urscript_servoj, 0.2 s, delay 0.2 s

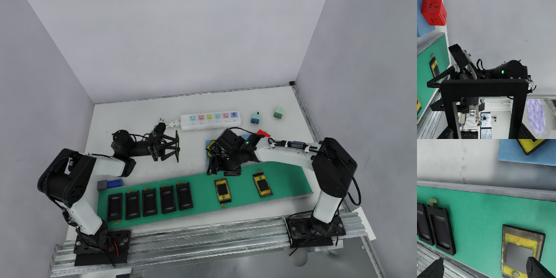R joints 52 103 70 -34 -17 50, 216 -45 107, 0 48 -88, 10 -87 -48, 77. L joints -23 102 38 69 66 -96, 288 110 217, 1 -100 2, 4 2 100, 56. Camera -180 -6 967, 55 -1 -84, -6 -100 -3
servoj([0.9069, 1.7976, 1.2299, -0.5938, -0.2941, 0.8724]) # right
rq_move(48) # right
servoj([-0.3977, 1.7872, 0.6623, 1.1974, 1.1571, -1.6726]) # left
rq_move(102) # left

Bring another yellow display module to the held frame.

servoj([1.0052, 1.9377, 1.3822, -0.8602, -0.0809, 0.9022]) # right
rq_move(46) # right
servoj([-0.3965, 1.7872, 0.6623, 1.1974, 1.1571, -1.6727]) # left
rq_move(144) # left
